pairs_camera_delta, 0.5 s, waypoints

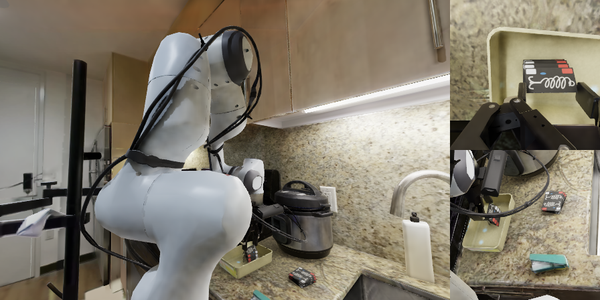R 99 380 717, -3 100 1, -76 -2 -64, 55. Camera 404, -4 -100 6

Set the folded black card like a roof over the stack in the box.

position x=+1 y=+5 z=+0 rotation rx=+0.2 ry=-0.1 rz=-0.3 grip=-10
